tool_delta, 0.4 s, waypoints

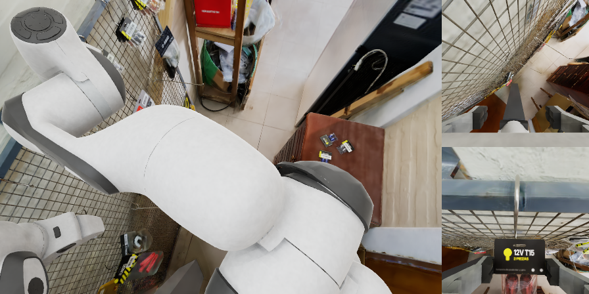R -350 522 297, -33 94 9, 27 0 96, 57. L -361 617 -44, 3 100 -4, 88 -1 47, 78. Camera 1108, 0 95 32, 100 0 0

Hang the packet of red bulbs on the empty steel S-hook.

R495501502499497499498
